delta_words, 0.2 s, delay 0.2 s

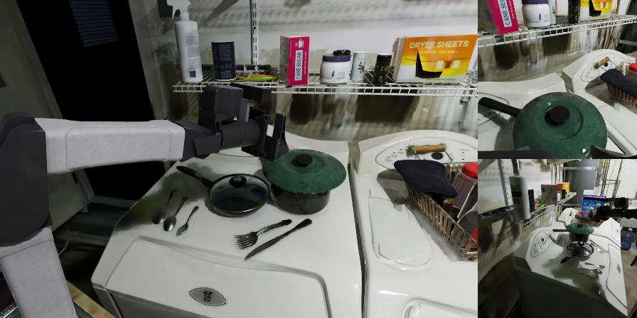R 70 296 564, 70 25 67, 69 -2 -72, 74. Camera 542, -2 50 86, 100 5 0

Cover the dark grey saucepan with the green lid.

R left 3 down 13 near 2 tipnear 1 tipleft 1
